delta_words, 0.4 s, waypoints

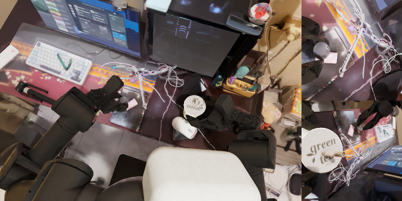R 168 885 259, -60 65 47, 62 1 78, 80. L -124 984 321, 41 85 32, 61 0 -79, 41. Camera 1052, 0 95 31, 100 0 0

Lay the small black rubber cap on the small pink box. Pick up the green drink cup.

R left 23 up 3 away 7 ccw 1 close 5 L right 12 down 2 near 13 tipaway 0 close 6
